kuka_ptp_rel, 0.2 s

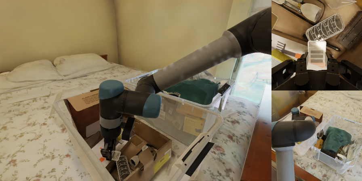R joints -142 -39 70 -128 -91 -179, 543 589 8, 9 5 -99, -60 80 -1, 36. Camera 190 766 453, 68 -61 -41, -67 -74 -2

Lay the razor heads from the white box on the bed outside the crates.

PTP_REL {A1 0.00, A2 -0.82, A3 -0.01, A4 0.84, A5 0.00, A6 0.00}
GRIP(0.4)
